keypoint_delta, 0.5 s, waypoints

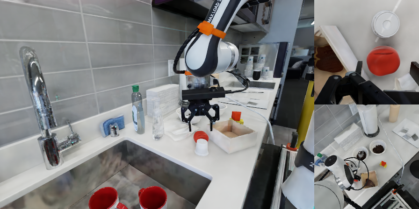R 163 293 542, 7 99 -11, -98 9 20, 72. Camera 353, -1 31 95, 100 4 0

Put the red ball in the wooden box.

R503529495499500500500500503
